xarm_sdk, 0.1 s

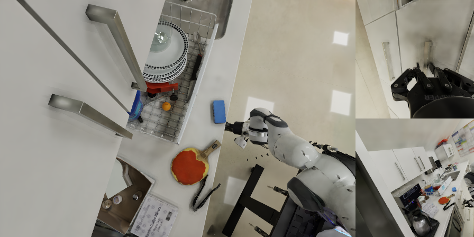R 587 -289 -283, 81 23 -55, 53 14 84, 39. Camera 688 9 938, 10 -18 -98, -87 -50 0
arm.set_servo_cartesian([587.1, -288.7, -283.0, 123.1, -0.3, 105.4])
arm.set_gripper_position(377)

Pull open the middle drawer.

arm.set_servo_cartesian([586.6, -288.3, -282.6, 123.2, -0.3, 105.5])
arm.set_gripper_position(1)
